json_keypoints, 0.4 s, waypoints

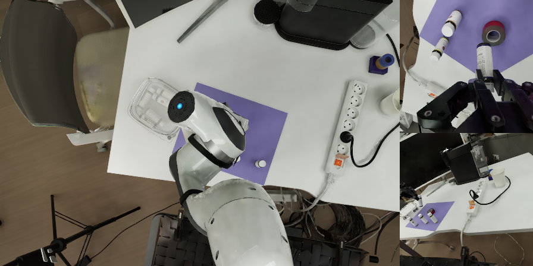R 457 107 156, 4 -44 -89, 88 44 -18, 22. Camera 328 192 1159, 10 3 -99, 17 -99 -1
{"arm": {"points": [452.4, 159.9, 263.3, 439.0, 97.4, 159.7, 475.4, 115.8, 152.2]}}

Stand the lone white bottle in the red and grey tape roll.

{"arm": {"points": [454.4, 159.9, 221.9, 459.1, 100.5, 117.2, 478.3, 106.8, 116.4]}}
